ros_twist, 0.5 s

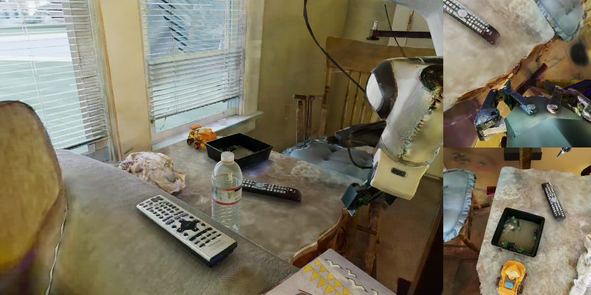R 258 125 64, 19 -40 -89, -68 -71 17, 88. Camera 222 786 449, 50 -77 -40, -83 -55 2

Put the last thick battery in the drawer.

finished: true
